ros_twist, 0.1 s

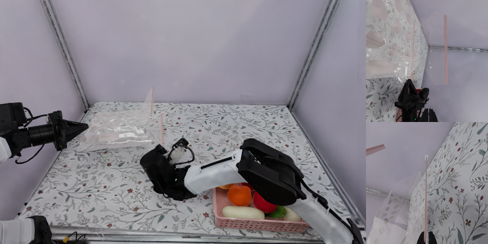R 327 110 115, 97 18 -17, -6 -48 -88, 2. L 303 341 239, 61 -75 -25, 18 -18 97, 0. Camera -181 6 668, 76 2 -64, 2 -100 -1

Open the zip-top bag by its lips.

right_twist: {linear: {x: -0.002, y: -0.007, z: -0.077}, angular: {x: -0.40, y: -0.07, z: -0.06}}
right_gripper: {position: 0.000}
left_twist: {linear: {x: 0.000, y: 0.000, z: 0.000}, angular: {x: 0.00, y: 0.00, z: 0.00}}
left_gripper: {position: 0.000}
